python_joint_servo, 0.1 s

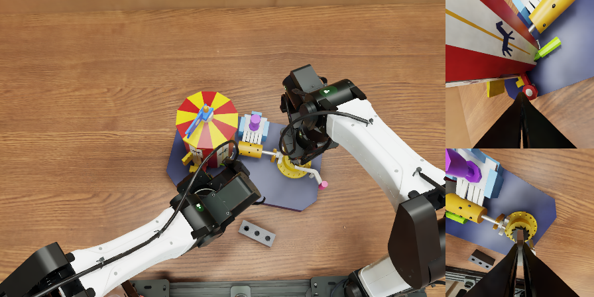R joints 21 99 74 -64 0 7, 295 -138 103, 1 1 -100, 25 -97 -1, 8. L joints -55 82 41 -29 -37 3, 242 80 86, 64 12 -76, -57 -59 -58, 0. Camera 30 36 886, 33 -1 -94, -2 -100 0
right.servo_j([0.362, 1.728, 1.283, -1.113, -0.008, 0.120])
right.gripper.move(0.008)
left.servo_j([-0.965, 1.424, 0.713, -0.513, -0.643, 0.047])
left.gripper.move(0.000)

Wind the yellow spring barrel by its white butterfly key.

right.servo_j([0.363, 1.743, 1.269, -1.099, -0.011, 0.364])
right.gripper.move(0.000)
